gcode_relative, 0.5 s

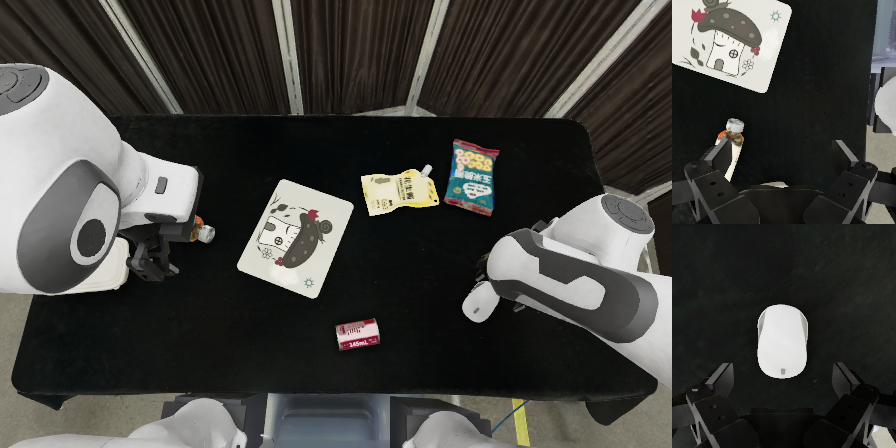R 307 -349 86, -14 11 -98, -64 -77 0, 85. L 319 243 298, -3 -1 -100, -100 1 3, 85. Camera 152 -13 838, 36 1 -93, 5 -100 0

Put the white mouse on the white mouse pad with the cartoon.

T1 G91 G1 X0.0 Y0.3 Z0.2
